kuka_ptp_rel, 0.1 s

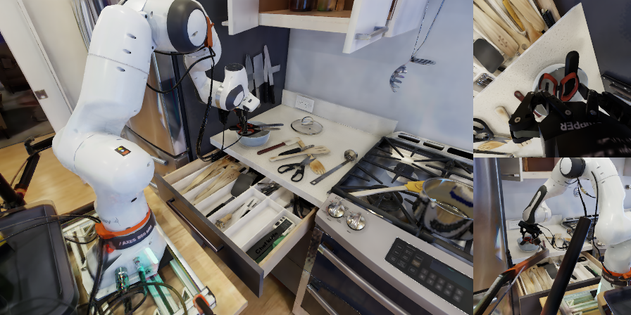R joints 17 31 5 -114 4 167 53, 644 268 90, 31 18 -93, 53 79 33, 71. Camera -36 -496 639, 52 63 -58, 76 -65 -2

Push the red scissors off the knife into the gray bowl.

GRIP(70.2)
